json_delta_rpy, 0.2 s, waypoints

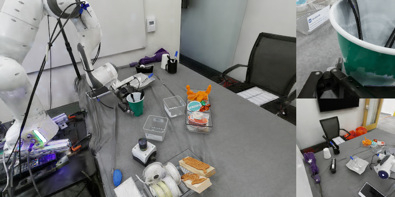R 485 -35 29, 33 -83 -44, -93 -37 -1, 74. Camera 257 -727 611, 32 76 -57, 90 -44 -7

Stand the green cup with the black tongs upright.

{"arm": {"position": {"x": -0.1, "y": 0.6, "z": 2.2}, "rotation": {"roll": 0.5, "pitch": 0.1, "yaw": 0.0}}}
